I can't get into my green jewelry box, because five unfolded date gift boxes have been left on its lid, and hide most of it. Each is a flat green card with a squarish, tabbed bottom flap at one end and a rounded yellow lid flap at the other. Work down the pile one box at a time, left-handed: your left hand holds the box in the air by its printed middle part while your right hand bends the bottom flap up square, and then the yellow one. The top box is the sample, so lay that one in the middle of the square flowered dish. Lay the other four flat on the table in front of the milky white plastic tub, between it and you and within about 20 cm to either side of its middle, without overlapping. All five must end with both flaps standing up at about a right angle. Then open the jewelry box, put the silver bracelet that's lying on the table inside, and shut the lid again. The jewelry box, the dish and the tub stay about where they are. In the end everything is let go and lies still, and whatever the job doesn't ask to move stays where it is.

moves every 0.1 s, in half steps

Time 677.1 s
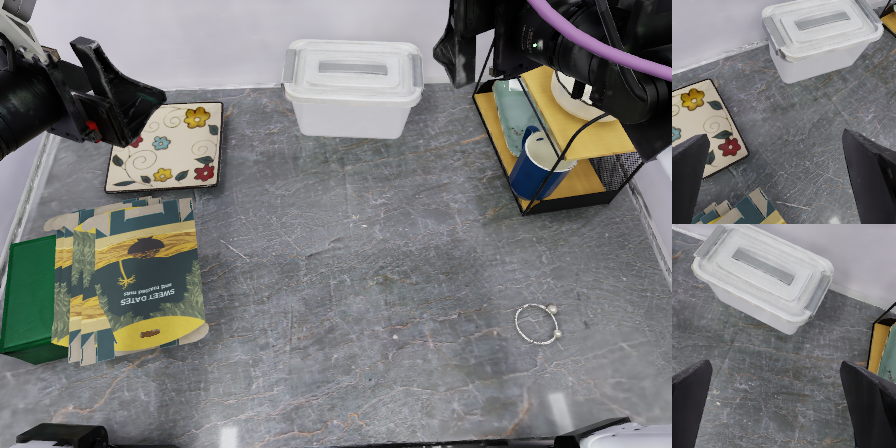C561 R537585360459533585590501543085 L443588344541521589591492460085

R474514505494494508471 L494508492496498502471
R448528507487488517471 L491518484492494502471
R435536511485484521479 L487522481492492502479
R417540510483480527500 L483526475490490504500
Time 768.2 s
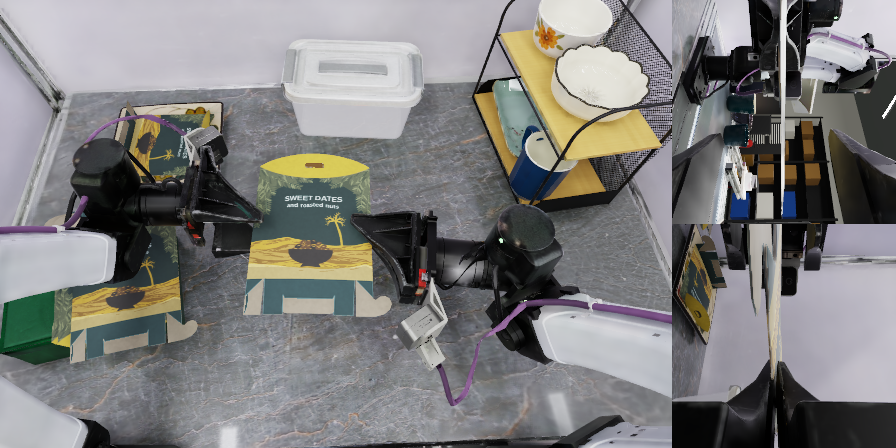C561 R503623320400503509498400505002 L476623318600502502502400501067

L500494500
hold
hold
hold
hold
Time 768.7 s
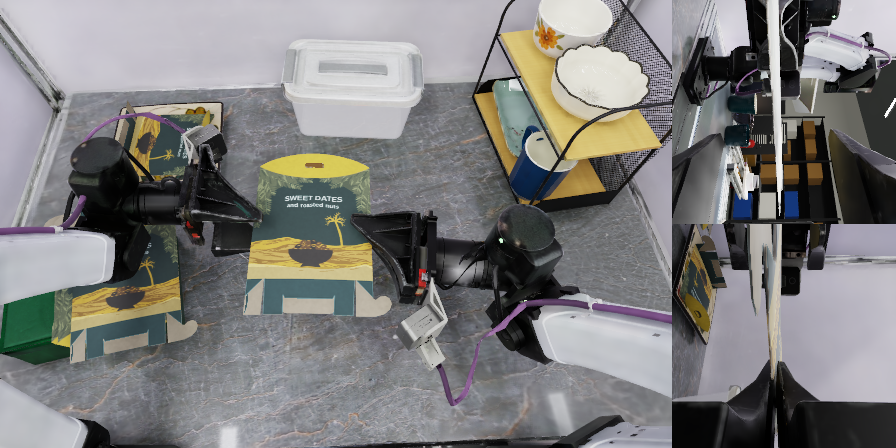C561 R503623320400503509498400505002 L476622318600502502502400500067

L502502500498498500460
L504502500498498500460
L504502500498498500460
L504502502500498500471
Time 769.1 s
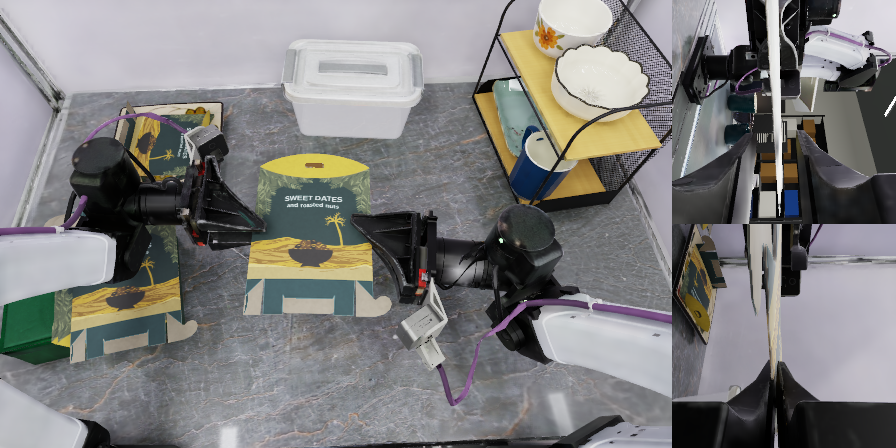C561 R503623320400503509498400505002 L477622318600502501502400500016

L502502504500498500476
L502502504500498500492
L502502504
L502502504
L502502504
L502502504
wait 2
R500500500500500500540
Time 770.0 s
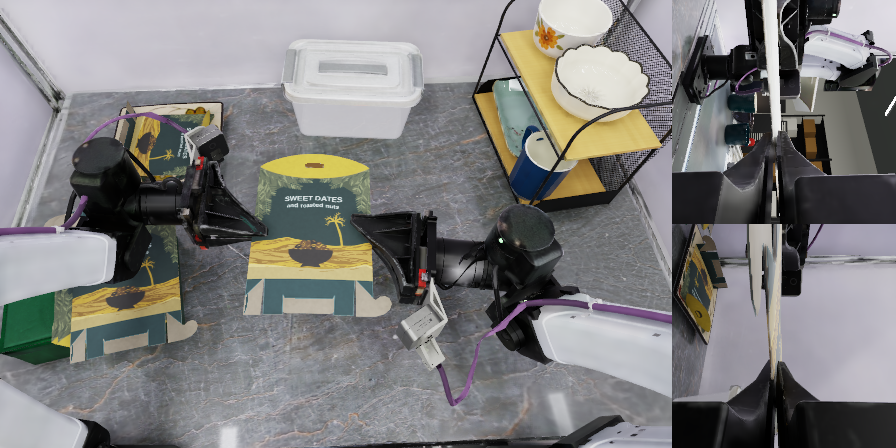C561 R503623320400503509497400505005 L477622318600502501502400499001

R500500500498500500540
R500500494492498500540
R501500488484498501540
R501500476470496503540
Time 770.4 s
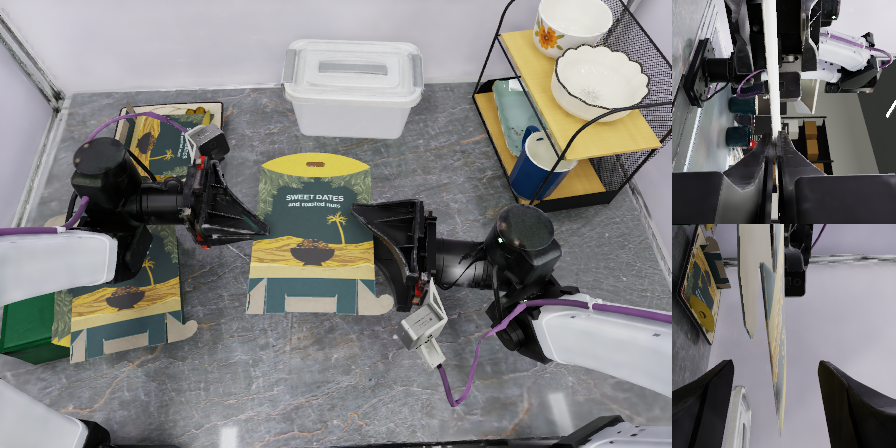C561 R503623320400503509497400508068 L477622318600502502502400499001

R502496464460494502527
R502494454450492504506
R503502446442492501500
R503514444436490501500
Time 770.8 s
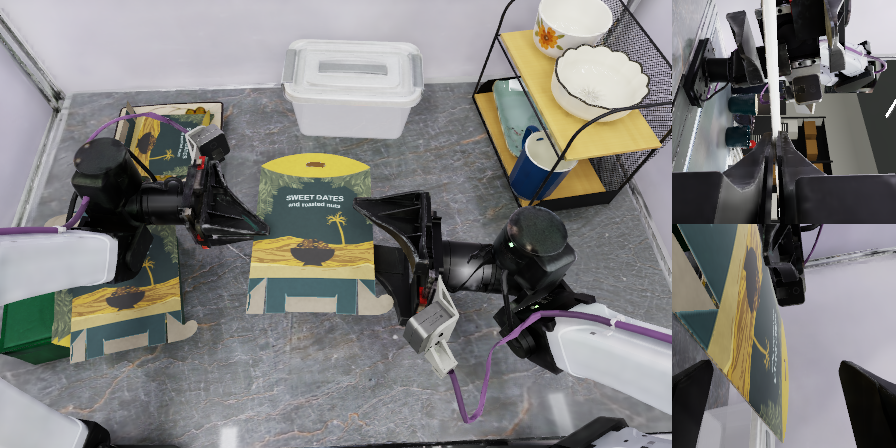C561 R504620317400502507500402522084 L477622318600502502502400499001

R503520444432490499500
R503522444430490501500
R503520444430490501500
R503520444434490501500
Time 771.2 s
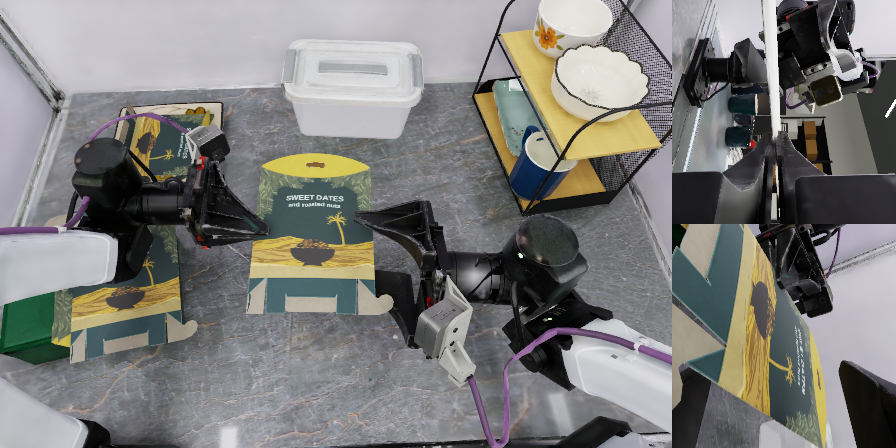C561 R504620310400501503500414550084 L477622318600502502502400499001

R505518448440490499500
R504516454448492499500
R504518464462492498500
R502518468466492498500
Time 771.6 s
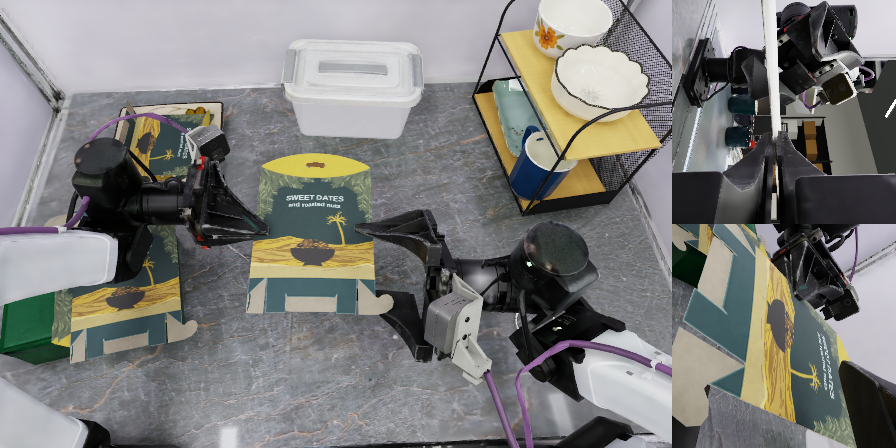C561 R504620306400500501500424565084 L477622318600502502502400499001

R502518468466492498500
R502514466466494498500
R502512462466494498500
R504510466472494499500
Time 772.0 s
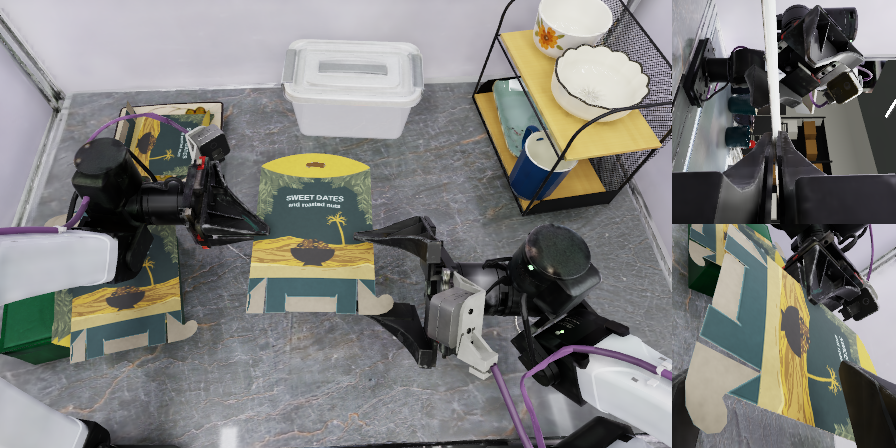C561 R504621303400500499499433574084 L477622318600502502502400499001

R503514476478496499500
R503516482484496497500
R503516484488496497500
R503514486490496498500
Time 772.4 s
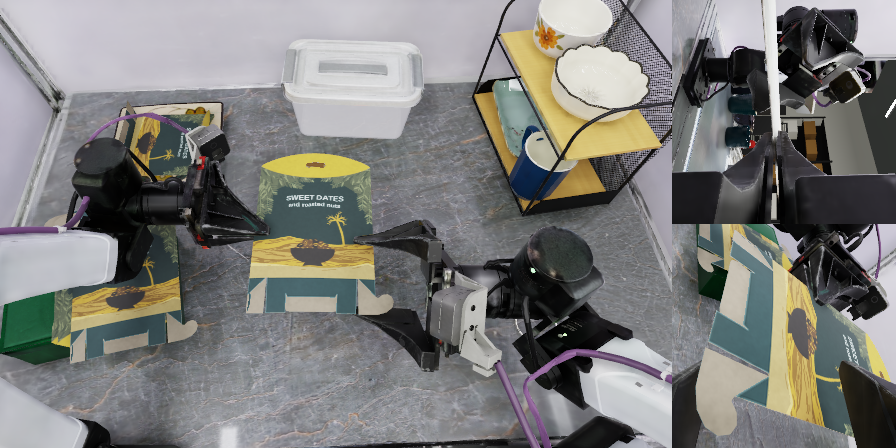C561 R504621302400500498499437578084 L477622318600502502502400499001

R503512486492496498500
R503510488494498500500
R502506492
R500502496
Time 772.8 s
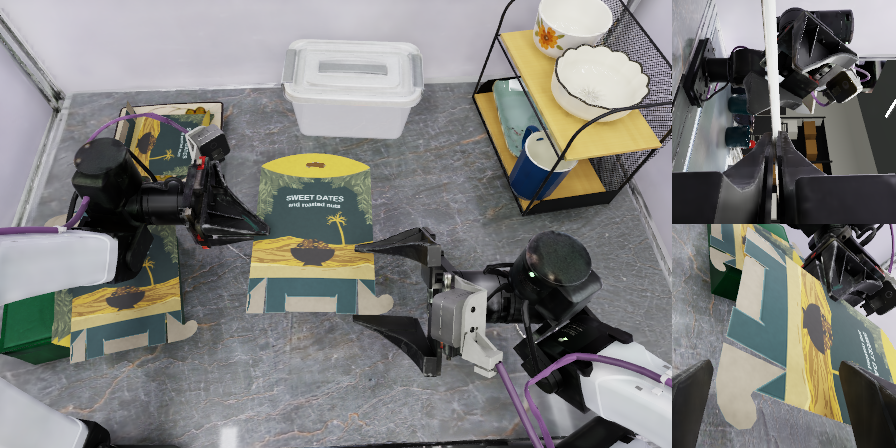C561 R504623300400501497497441580084 L477622318600502502502400499001

R498496498
R498494500
R498494502
R500494502
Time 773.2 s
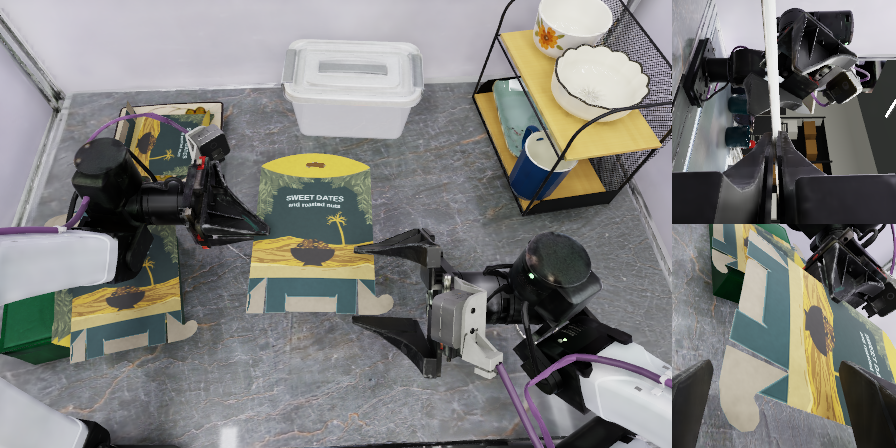C561 R504623300400501497497440580084 L477622318600502502502400499001

R500496502
hold
hold
hold
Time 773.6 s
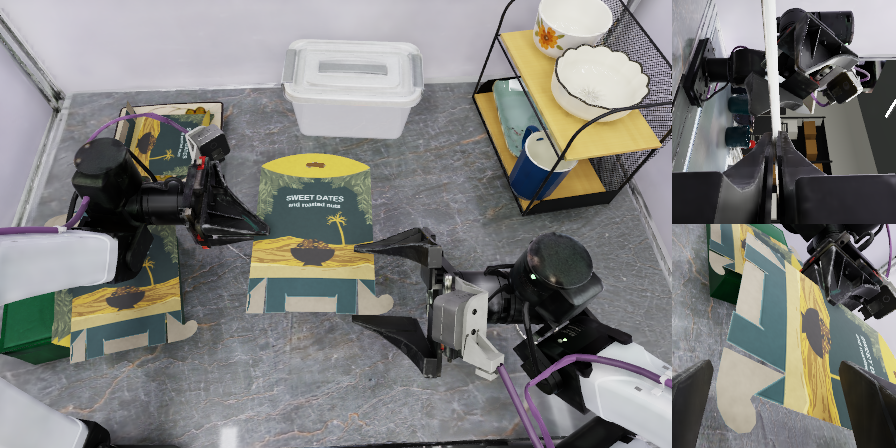C561 R504622300400500497497439580084 L477622318600502502502400499001

hold
R500490510484500499500
R499478516468500502500
R499466526454500502500
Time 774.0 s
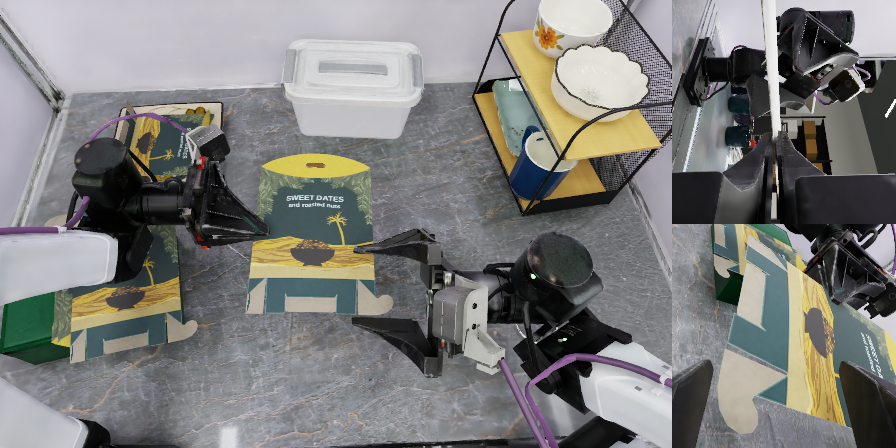C561 R504622299400500496497445584084 L477622318600502502502400499001

R496456532446500503500
R498454538442500503500
R500464536438498501500
R500472540438498499500
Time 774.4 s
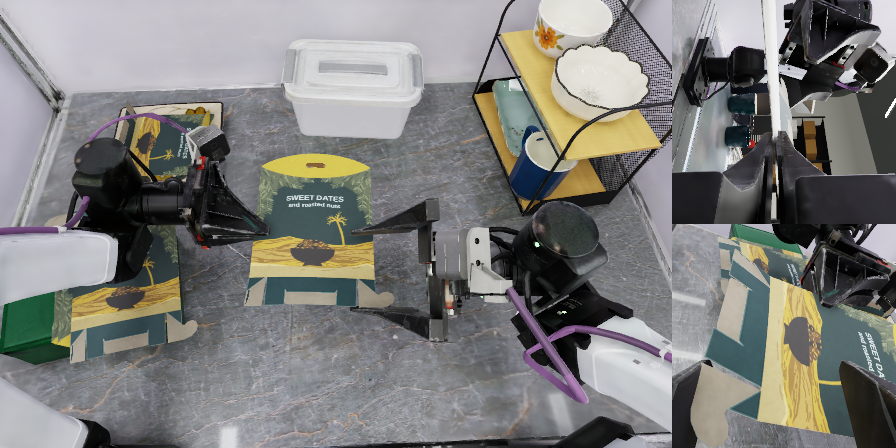C561 R503617303400497495496468595084 L477622318600502502502400500001

R502476546440500499500
R502484548444502497500
R504490550448502497500
R502492542458500498500
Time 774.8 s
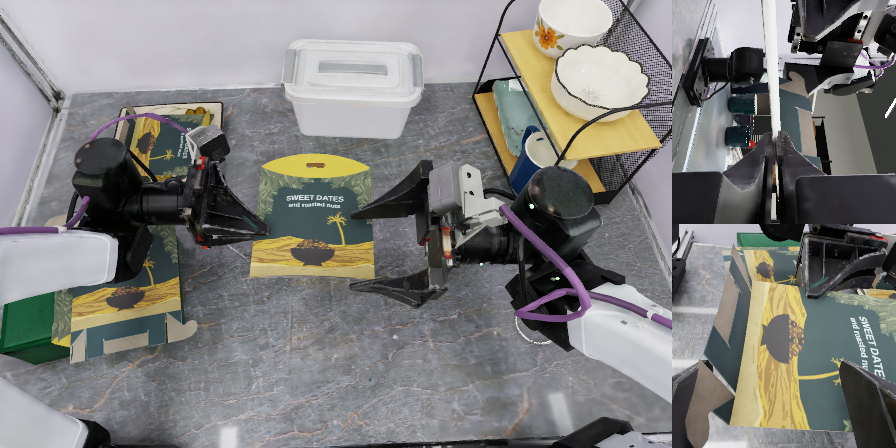C561 R503616309400496497497493600084 L477622318600502502502400500001

R502492536464500500500
R503490524478500501500
R503484518488500501500
R502476508
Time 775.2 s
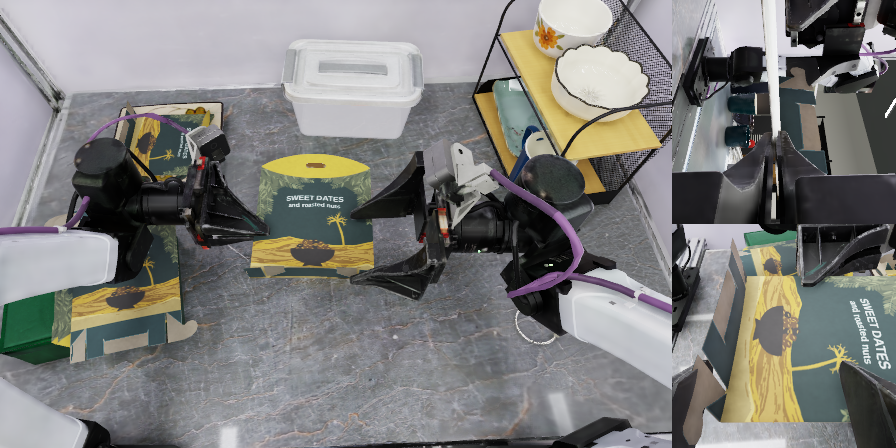C561 R503617311400497497497507600084 L477622318600502502502400500001

R502470502
R502460496498500502500
R503448488494500502500
R500440502482500501500
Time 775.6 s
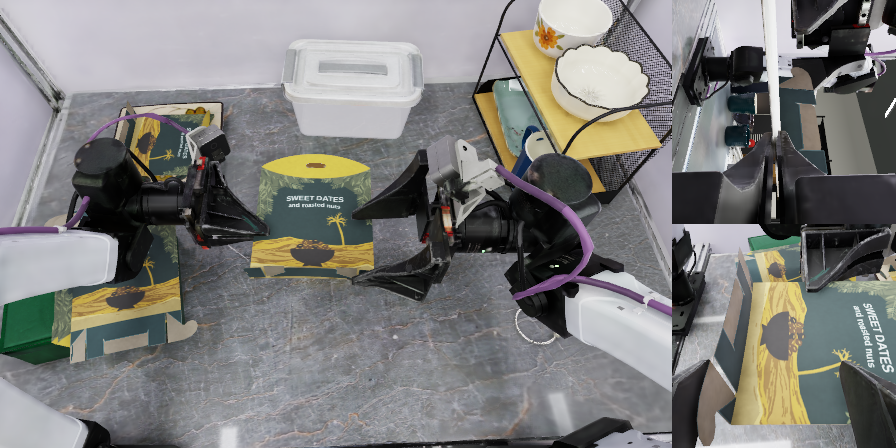C561 R504614309400496497497509600084 L477622318600502501502400500001

R499438518470500501500
R495456552460500500500
R492480574454500498500
R493506596450500498500
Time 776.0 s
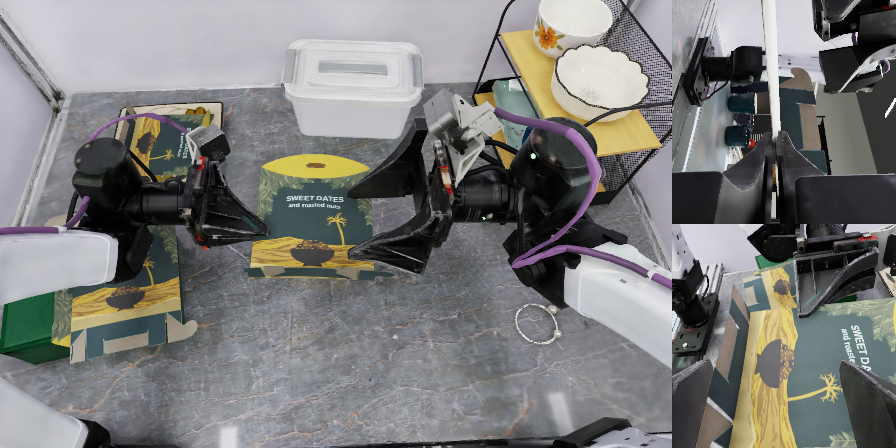C561 R502608314400495497496521598084 L477622318600502501502400500001

R495510600454500498500
R498498574468500500500
R496490574474498501500
R496486578476498503500
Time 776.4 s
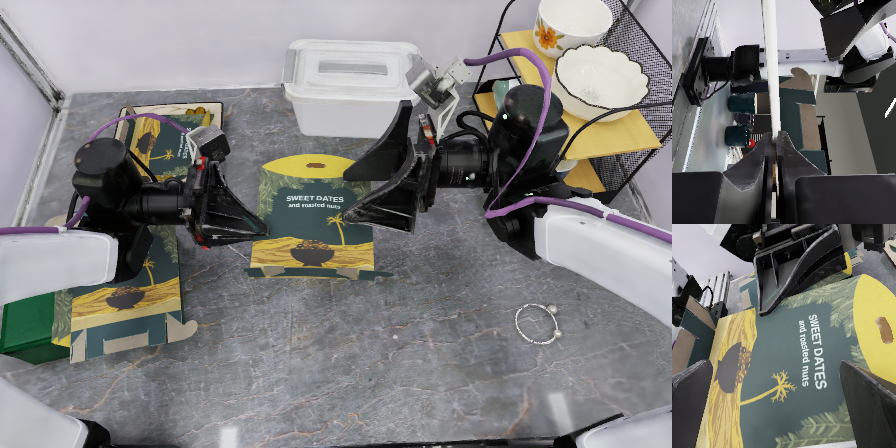C561 R501613326400497499497543590084 L477622318600502501502400500001

R496486574480498503500
R498502578476500501500
R498508574474500501500
R493518568478498503500
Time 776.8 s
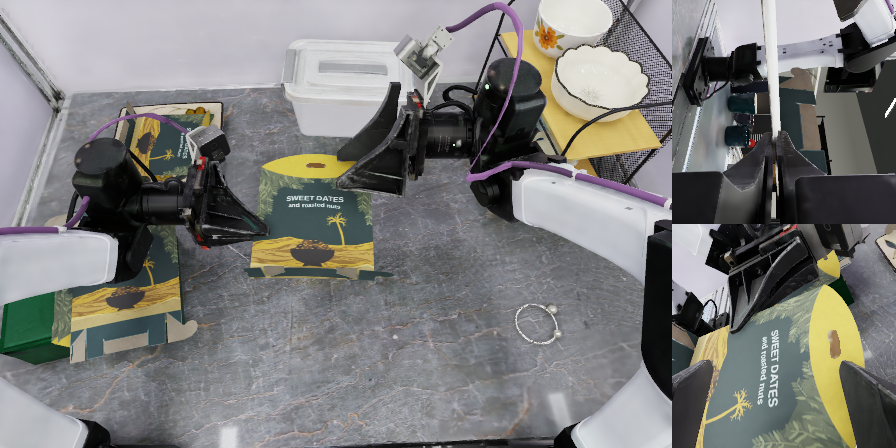C561 R499614338400496499497556583084 L477622318600502501502400500001

R493534554478500501500
R495542526484500501500
R496532508492500502500
R496514492504500502500
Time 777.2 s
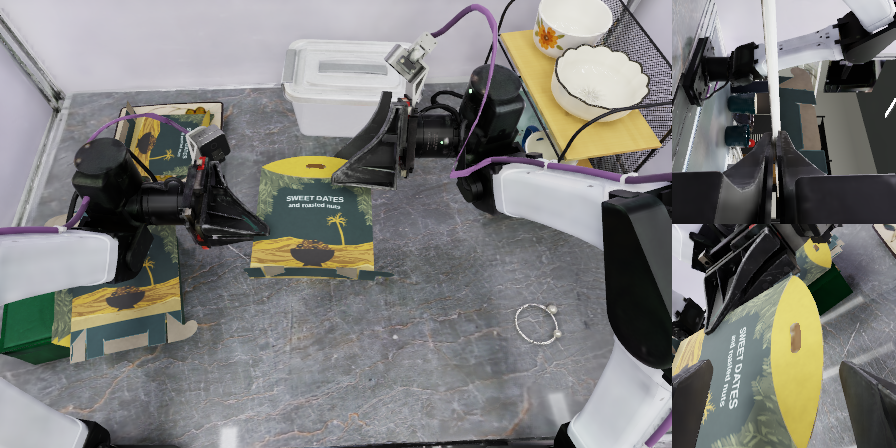C561 R498621341400496499497564577084 L477622318600502501502400500001

R499512480508500502500
R501504478518502501500
R501484478530502501500
R499462482548502502500
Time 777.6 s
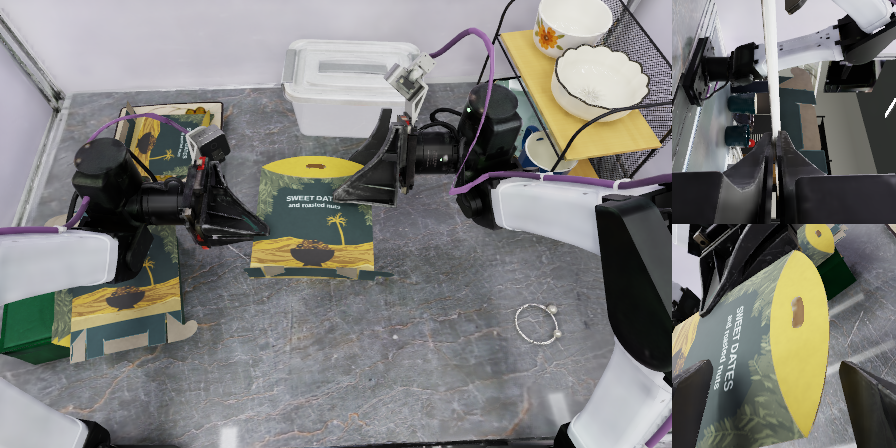C561 R498625338400496498496562578084 L477622318600502501502400500001

R501448486562502503500
R501452486566504503500
R501466484564504501500
R501480480558504501500
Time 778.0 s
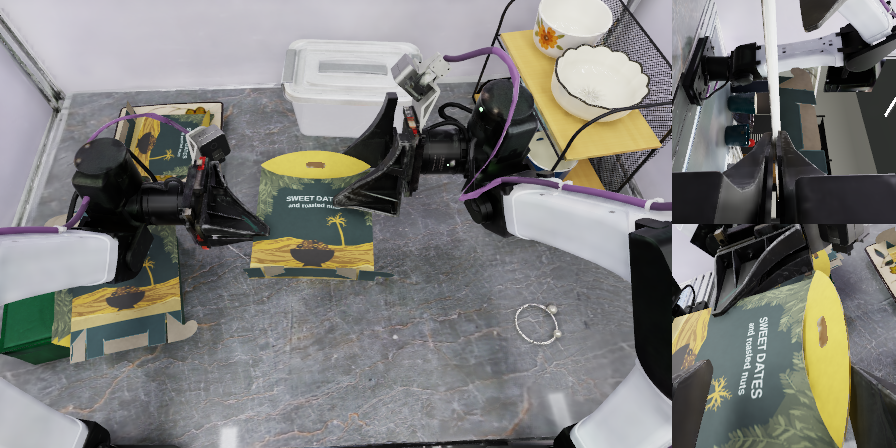C561 R498619335400495497495538592084 L477622318600502501502400500001

R501488482552504499500
R501492484544504500500
R501494488536506500500
R501494488532506500500
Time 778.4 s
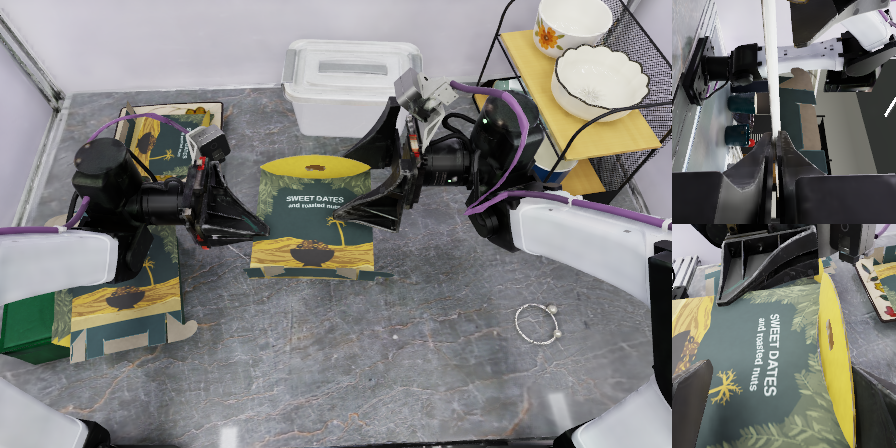C561 R498618332400496496495522597084 L477622318600502501502400500001

R501494488532506500500
R501492488530504499500
R500490496524504501500
R500490500516504501500
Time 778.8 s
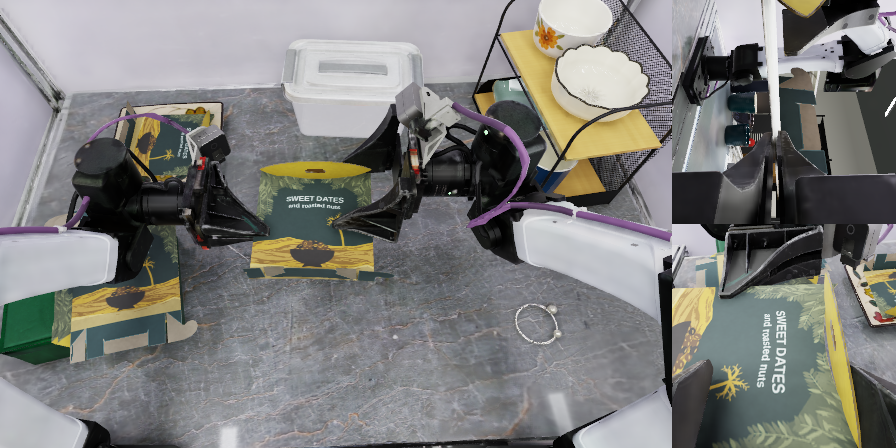C561 R498619330400496497496511599084 L477622318600502501502400500001

R500488502512502501500
R502488502510502500500
R502488502510502500500
R502488502508502500500
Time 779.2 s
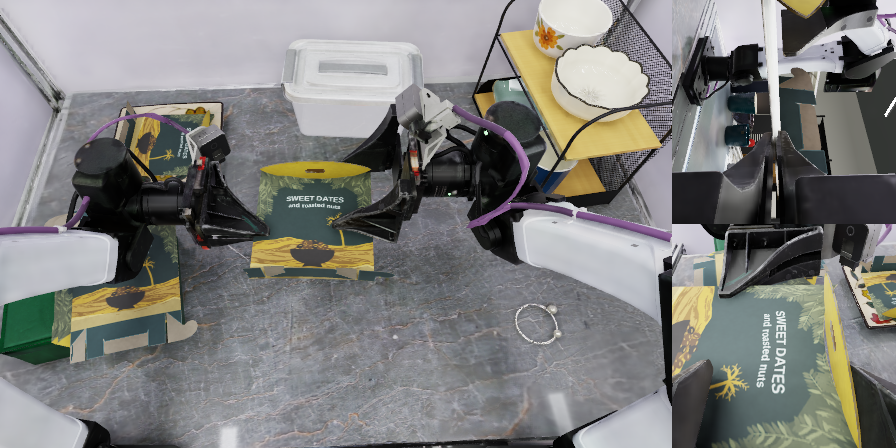C561 R498619330400496497496508600084 L477622318600502501502400500001

R502488500506502500500
R500492502
hold
hold
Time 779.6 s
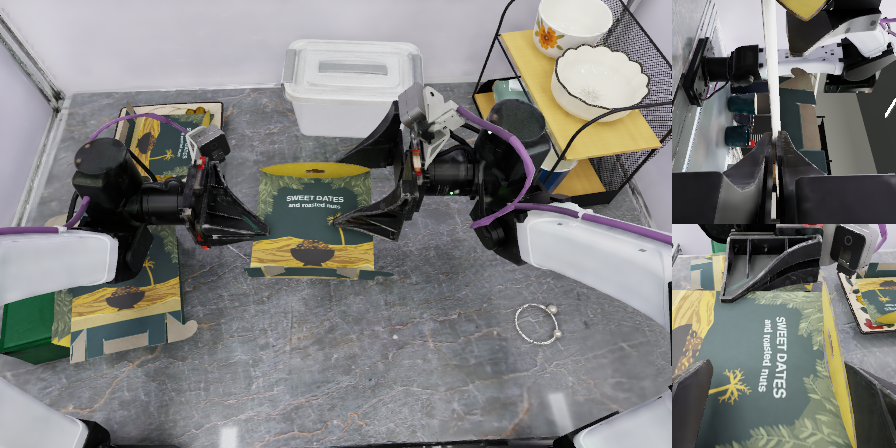C561 R498617330400496497497505600084 L477622318600502502502400500001

hold
hold
hold
hold
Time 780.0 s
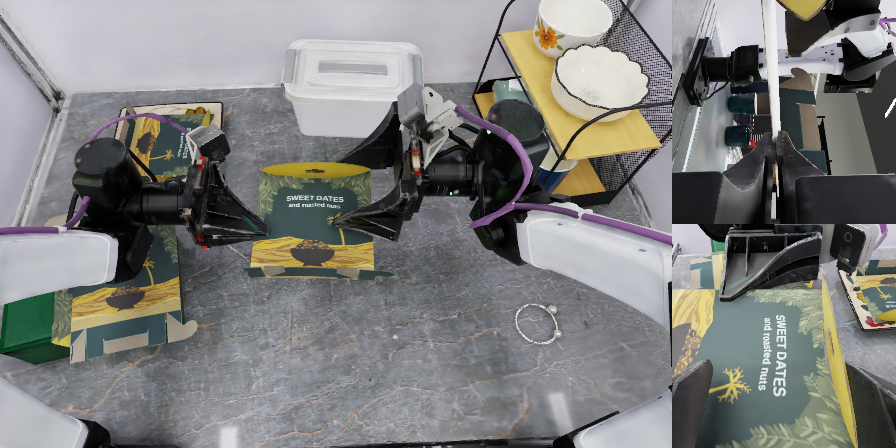C561 R498618330400496497497507600084 L477622318600502502502400500001

hold
R502488508
R503478516
R511458521
R517444521
R531432512498502498500 L502500502498498500499
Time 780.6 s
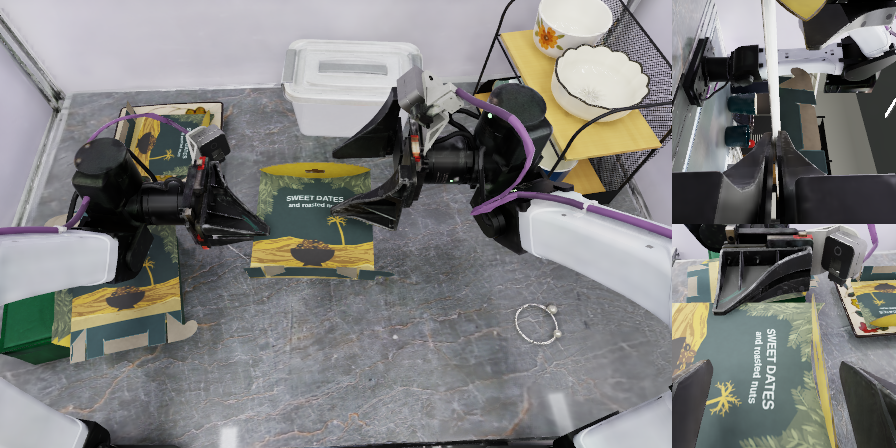C561 R498614332400496498497506600084 L477622318600502502502400500001

R546420506498506496500 L506502502498496500499
R558412497504512492500 L519508511496486502499
R565412491508516490500 L531516520496478506499
R550444492506514490500 L529516517496478506499
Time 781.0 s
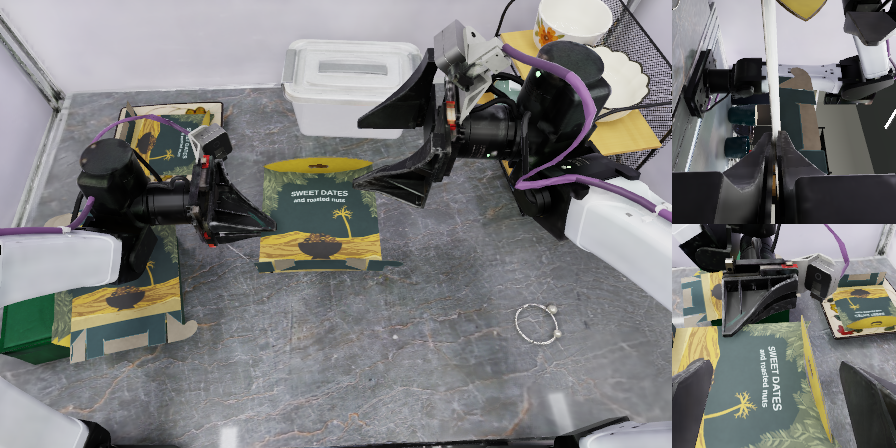C561 R506599332400498505505502600084 L480623320600503507503400501001

R550466498511518488500 L541526526494468508499
R550484504517522487500 L548530534494460510499
R558490511527526485500 L562538539491452514499
R562482509537528484500 L566540543491446516499
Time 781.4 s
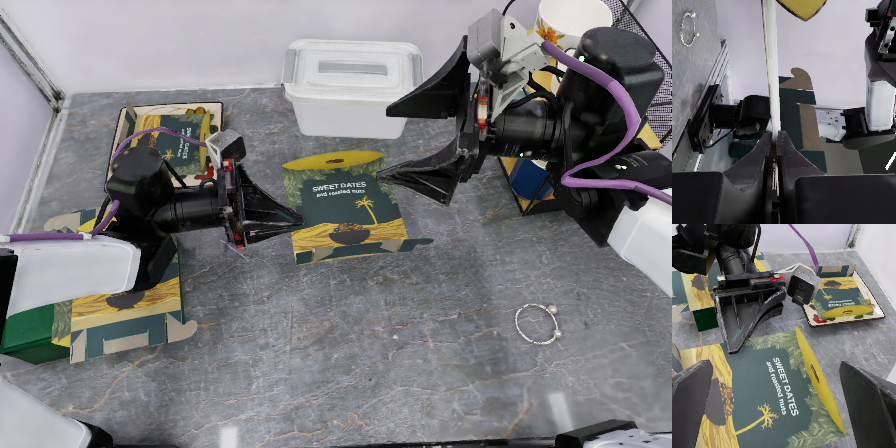C561 R512595331401503513513495599084 L488626324598507519506400505001

R562484507543528482500 L562542551491440516499
R562494507541528480500 L557542555491438516499
R562506505539530478500 L553542559491436516499
R564518505537530476500 L551544563489436515499
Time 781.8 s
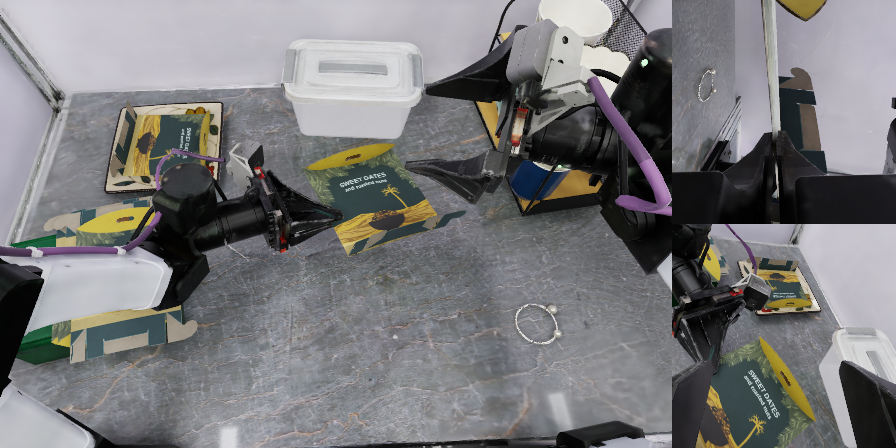C561 R521589331404505529526468591084 L501632329588517544514402512001

R564524503535528474500 L551546567489436513499
R566522503535528472500 L551544573489434513499
R566522501534528470500 L552530577493434512499
R566524497534526468500 L552520579496434510499
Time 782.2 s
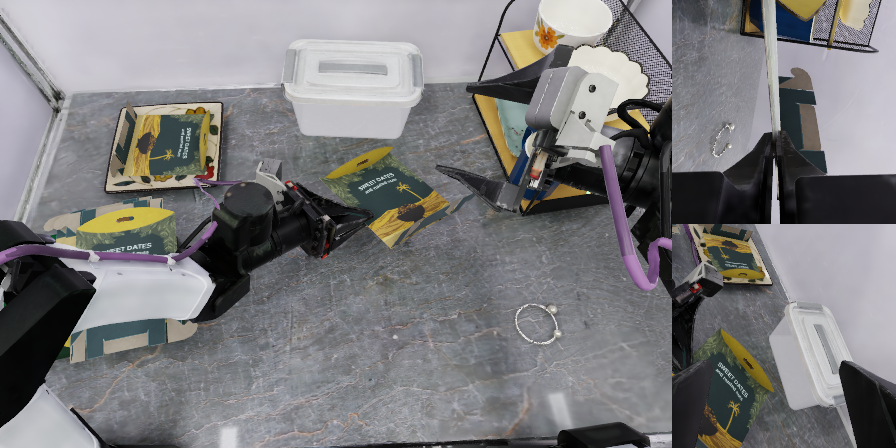C561 R530588329410509543532447578084 L513640335572529563519404522001

R566526493532526465500 L550518577496434510499
R566530493530526465500 L548524576496434510499
R565532491528526463500 L547528570493434512499
R565534489528524461500 L545532568493434512499
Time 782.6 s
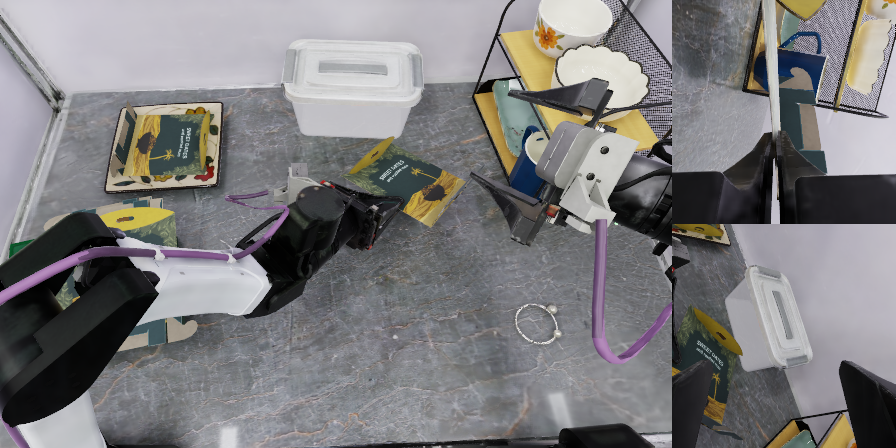C561 R539587326418513556531429563084 L525644343552535578519406529001

R565534487526524459500 L541532564494442510499
R565536487524524459500 L535536560496450508499
R563538485522522459500 L524548549496464506499
R557540487518520461500 L514552539498474504499
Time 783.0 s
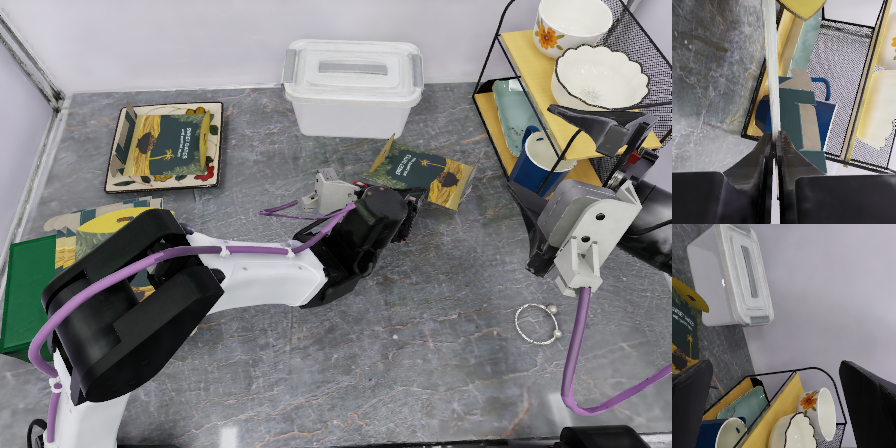C561 R548588322428517567523414547084 L533650351535539585517408535001

R546538492512516467500 L505544526500484502499
R528534501505510478500 L501534518502488498499
R518528509499506488500 L503520512504492496499
R511530513494504494500 L505510512504494492499
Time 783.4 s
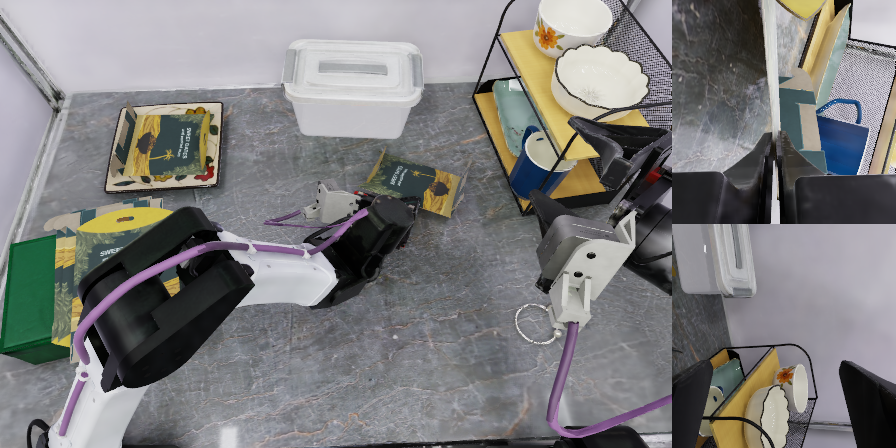C561 R552589319434520572515409539084 L533659352530543586520410538001

R507526512494502498500 L509504512506494490499
R505524512494502500500 L509500512506496490499
R505522512494502500500 L508504510506496492499
R504518510 L506508508506496494499
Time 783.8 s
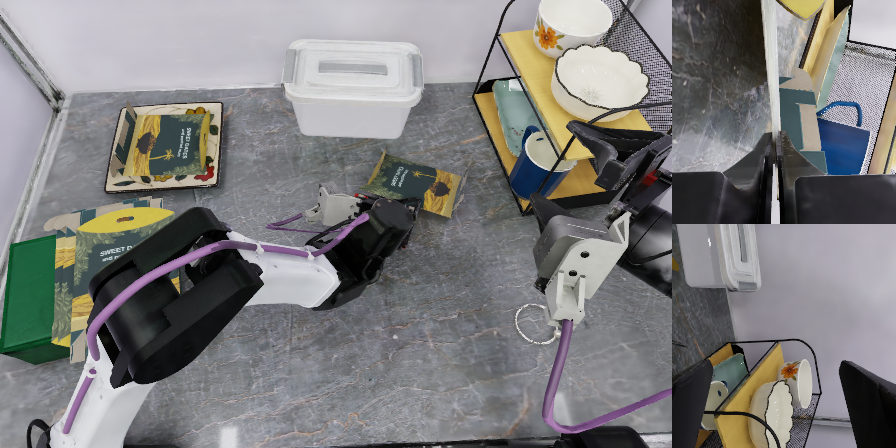C561 R552591320435522573515410541084 L533661353530541586517409538001

R504510508 L506512508506496494499
R502504504 L504512508504496496499
L504510506
R498494500 L502508506
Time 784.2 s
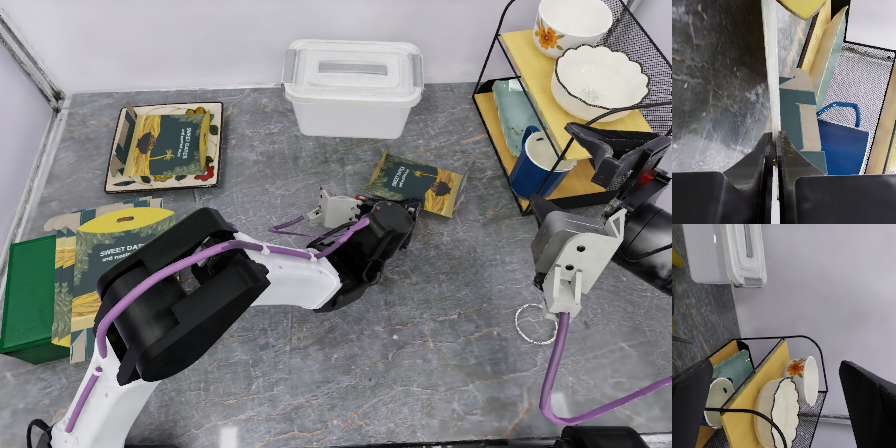C561 R553593321436523573515410542084 L534661353530540587515408537001

R498494500 L502508504
R498494500 L502508504
R498494500 L502508504
R498494500 L500506504
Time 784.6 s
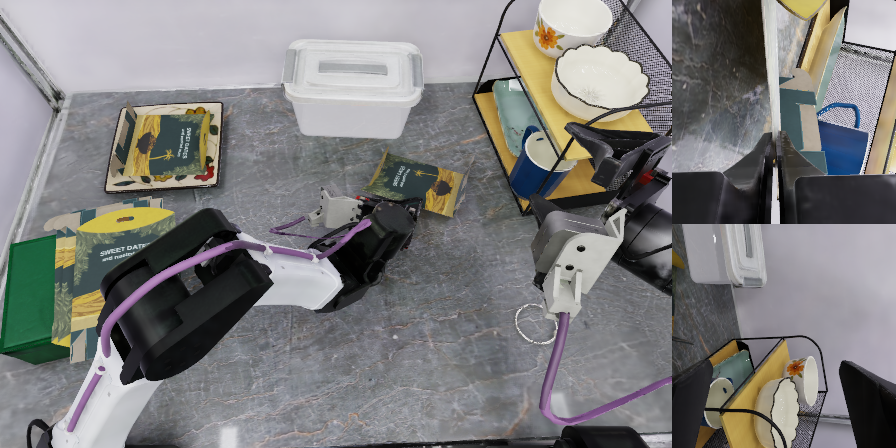C561 R553592321436523573515410542084 L534662353530539587515408536001

R498494500 L498506504
R498496500 L498504502
R498496500 L498504500
L498504500
